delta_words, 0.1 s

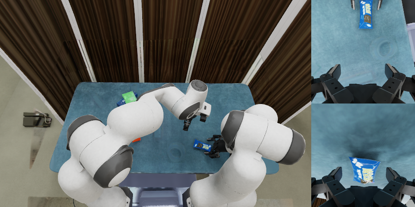R 333 1104 393, -60 77 22, -33 1 -94, 85. L 182 900 461, 0 100 0, -32 0 -95, 85. Camera 1133, 1 84 55, 100 -1 0

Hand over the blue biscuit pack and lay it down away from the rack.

R right 27 up 37 near 12 tipaway 0 close 1 L right 0 tipaway 0 close 1
